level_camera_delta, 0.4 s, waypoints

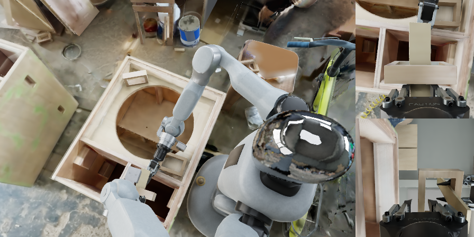R -144 1045 96, -44 2 -90, 0 -100 -2, 34. L -162 990 37, 0 100 0, 96 0 -27, 39. Camera 1875, 0 93 36, 100 0 0

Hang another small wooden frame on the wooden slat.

R531497588508500497508 L500500500500500500461
